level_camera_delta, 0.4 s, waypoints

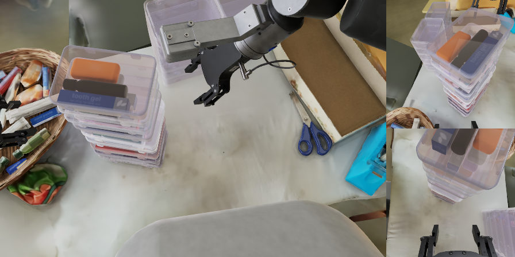R 6 544 279, -51 86 -4, -25 -10 96, 55. L -303 545 211, 52 74 42, 53 10 -84, 53. Camera 897, 0 94 33, 100 0 0

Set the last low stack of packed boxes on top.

done
